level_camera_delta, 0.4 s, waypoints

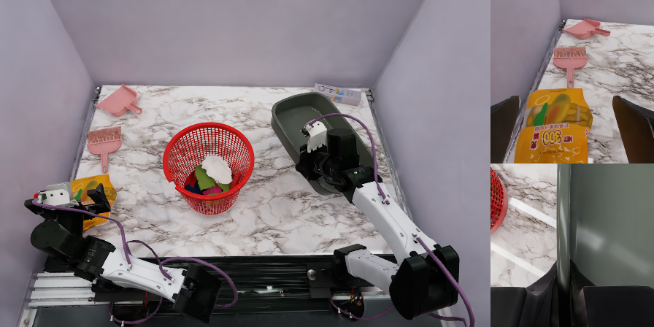R 199 794 471, -45 62 65, 85 6 53, 8. L -408 757 357, -21 2 98, 98 0 21, 104. Camera 958, 4 86 51, 100 -4 0

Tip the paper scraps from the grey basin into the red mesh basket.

R523548525503505485492
